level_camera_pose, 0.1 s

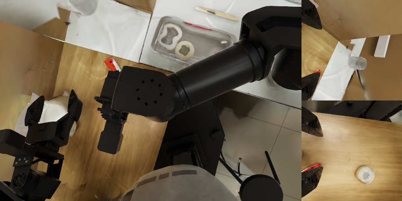R -132 611 -97, -7 96 -27, -98 -1 22, 68. L -333 502 -34, -16 60 78, 98 1 19, 92. Camera 700, -12 99 -11, 99 12 0
R467653226493596473402499522068 L417626242484560578598501519092

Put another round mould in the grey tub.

R466653224494596472402500522068
